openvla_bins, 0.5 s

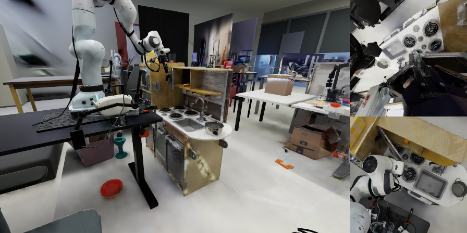R -53 -340 1284, 34 88 34, -1 -35 94, 18. Camera 480, 0 -94 -34

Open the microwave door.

46 115 164 135 194 181 0
